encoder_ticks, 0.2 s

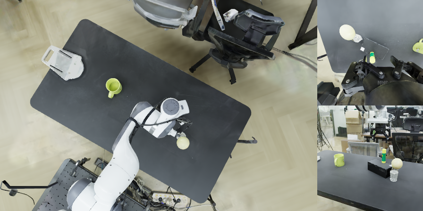R joints -8 33 1 -85 -1 118 -9, 697 -99 253, -1 -2 -100, -3 100 -2, 84. Camera 578 -103 1574, 10 6 -99, 51 -86 0
1956,2422,2054,1078,2033,3388,1951,84

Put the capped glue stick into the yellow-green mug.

1943,2493,2058,1185,2043,3356,1933,84
